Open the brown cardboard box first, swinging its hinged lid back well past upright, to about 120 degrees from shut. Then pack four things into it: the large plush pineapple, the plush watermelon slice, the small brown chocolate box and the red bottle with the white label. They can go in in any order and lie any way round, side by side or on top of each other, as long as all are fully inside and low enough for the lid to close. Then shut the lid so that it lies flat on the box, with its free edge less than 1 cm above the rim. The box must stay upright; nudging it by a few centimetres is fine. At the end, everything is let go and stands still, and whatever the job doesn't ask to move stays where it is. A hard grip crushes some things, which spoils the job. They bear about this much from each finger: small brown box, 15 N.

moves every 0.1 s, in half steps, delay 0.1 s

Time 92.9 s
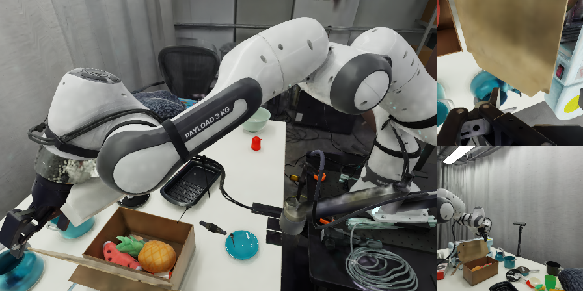C536 R416606316455586476473461412087e558541367

R500502506
R501502504
R501502504
hold
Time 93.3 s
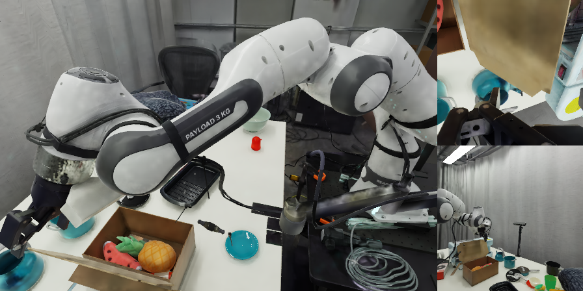C536 R416606316455586477473462411087e558542367

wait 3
R501520496
R500542494
R499560496
R499572497
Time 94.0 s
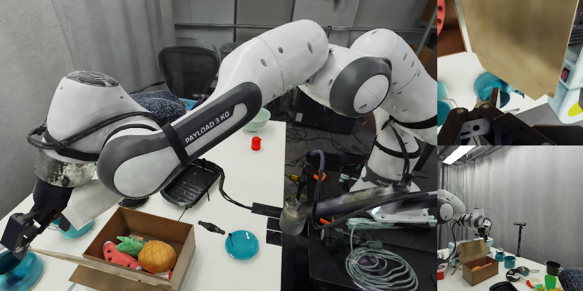C536 R416611316456587478473464411087e558543367

R501546523
R509516547
R517486572502498501500
R529466589506498495500
